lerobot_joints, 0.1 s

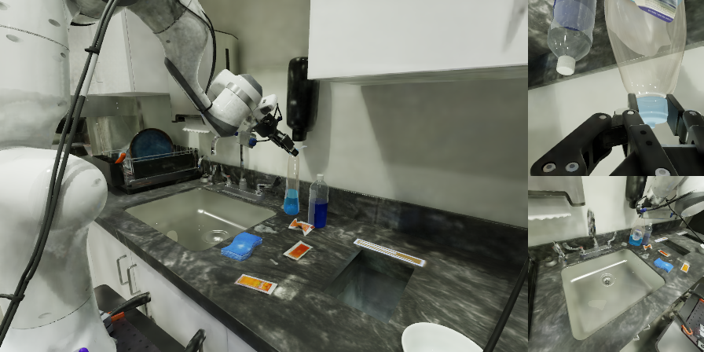R joints 13 9 -13 -118 -63 153 87, 701 -39 244, 59 -42 -69, 57 82 -2, 31. Camera -88 -480 404, 78 56 -27, 58 -81 0
{"j1.pos": 12.7, "j2.pos": 9.4, "j3.pos": -12.9, "j4.pos": -117.5, "j5.pos": -63.2, "j6.pos": 153.4, "j7.pos": 86.5, "grip.pos": 35}

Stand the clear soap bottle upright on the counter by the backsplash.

{"j1.pos": 12.8, "j2.pos": 9.9, "j3.pos": -13.5, "j4.pos": -116.0, "j5.pos": -64.3, "j6.pos": 154.6, "j7.pos": 87.1, "grip.pos": 0}
